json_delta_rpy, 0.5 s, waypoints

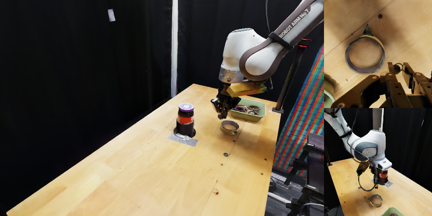R 540 11 89, 2 -2 -100, 57 82 0, 20. Camera 357 658 484, 55 -67 -50, -78 -63 -1

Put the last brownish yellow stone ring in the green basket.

{"arm": {"position": {"x": 5.8, "y": -207.8, "z": 14.2}, "rotation": {"roll": 1.2, "pitch": 1.3, "yaw": 0.9}, "grip": 0.00}}
